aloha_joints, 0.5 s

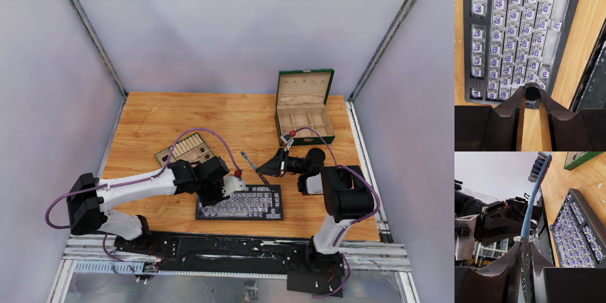R joints 8 104 32 77 -78 75, 266 -91 150, 7 100 2, 33 -1 -95, 9. L joints -58 79 57 -44 7 14, 145 56 106, 11 -41 -91, -96 -29 2, 14. Camera -146 -47 954, 50 9 -86, 13 -99 -3
[-1.010, 1.373, 1.003, -0.774, 0.122, 0.244, 0.17, 0.147, 1.821, 0.555, 1.344, -1.354, 1.307, 0.10]

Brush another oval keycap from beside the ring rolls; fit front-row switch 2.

[-1.107, 1.299, 0.844, -0.724, 0.033, 0.352, 0.00, 0.153, 1.821, 0.555, 1.343, -1.357, 1.307, 0.00]
